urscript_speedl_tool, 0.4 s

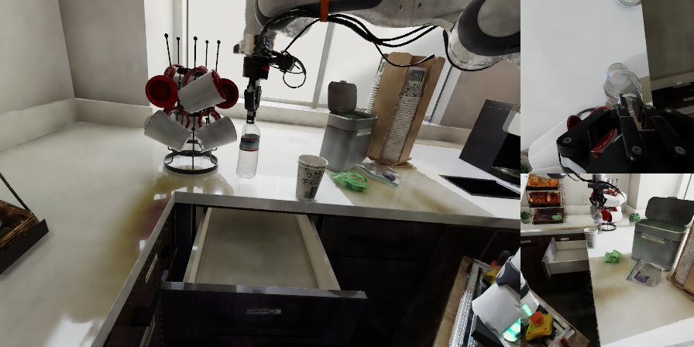R -8 162 755, 1 100 -5, -18 -4 -98, 16. Camera 369, 5 41 91, 99 -12 0

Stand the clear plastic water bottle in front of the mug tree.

speedl(in_tool([0.001, 0.000, 0.034, 0.01, 0.00, 0.00]), a=5)
rq_move(239)
